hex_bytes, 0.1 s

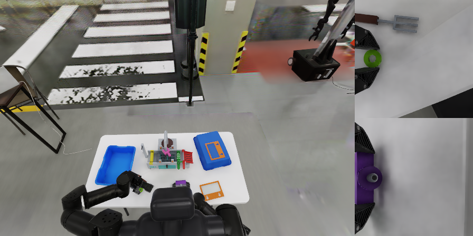R 0 1295 433, -5 76 64, -100 0 -7, 76. L -294 1292 391, 0 100 1, -42 1 -91, 30. Camera 1304, -2 77 64, 100 2 0

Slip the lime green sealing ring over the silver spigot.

7A17FB77B80680E7FCA918017FB7FF800800800FFF
